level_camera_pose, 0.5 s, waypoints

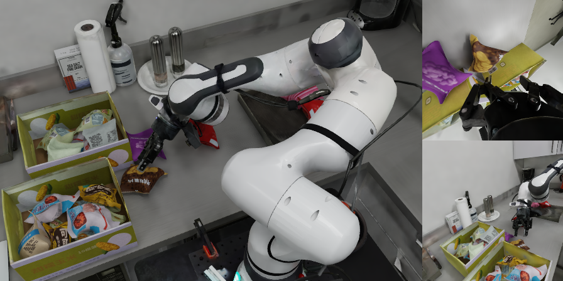R -216 979 737, -57 67 -47, 12 -50 -86, 77. Camera 1103, -1 76 65, 100 1 0
R446745434443567453512450414077

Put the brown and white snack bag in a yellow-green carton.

R446748439453581466488456411087
